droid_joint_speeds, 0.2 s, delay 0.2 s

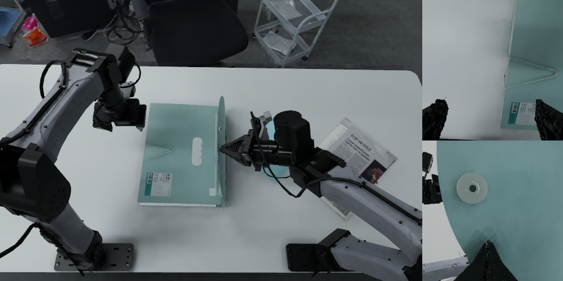R joints 33 72 41 -2 -35 70, 249 -34 179, 27 85 -45, -14 -43 -89, 0. L joints -13 103 94 -81 -1 -16, 323 236 154, -1 2 -100, 3 -100 -2, 82. Camera -33 15 809, 44 -2 -90, 0 -100 2

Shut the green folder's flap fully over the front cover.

[0.39, 0.87, 0.87, -0.55, 0.34, -0.01, 1.00, 0.60, -0.01, 0.14, -0.16, 0.00, 0.60, 0.00]
